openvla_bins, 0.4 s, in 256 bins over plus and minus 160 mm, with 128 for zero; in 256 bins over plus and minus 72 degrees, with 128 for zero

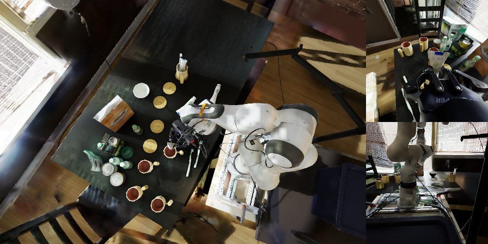R -65 133 1098, -61 66 44, -66 -73 19, 28. Camera 1337, 0 -24 -97

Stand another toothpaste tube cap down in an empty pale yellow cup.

123 136 134 128 128 128 1
